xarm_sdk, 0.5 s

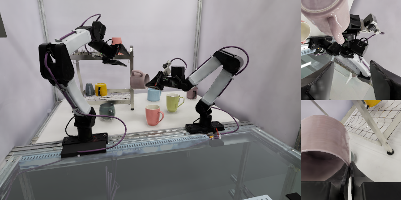R 246 -46 205, 72 69 2, 55 -56 -61, 3. L 188 88 358, 44 -71 -54, 37 -40 84, 56. Camera -824 188 469, 92 -22 -31, -23 -97 0
right.set_servo_cartesian([246.0, -45.8, 205.0, -88.3, -52.2, -47.7])
right.set_gripper_position(29)
left.set_servo_cartesian([188.3, 87.8, 357.6, 123.0, 5.0, 35.0])
left.set_gripper_position(523)

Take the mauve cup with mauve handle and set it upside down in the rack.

right.set_servo_cartesian([237.4, -39.8, 253.4, -71.1, -51.4, -58.2])
right.set_gripper_position(0)
left.set_servo_cartesian([180.5, 87.7, 341.7, 127.0, 8.6, 35.7])
left.set_gripper_position(532)
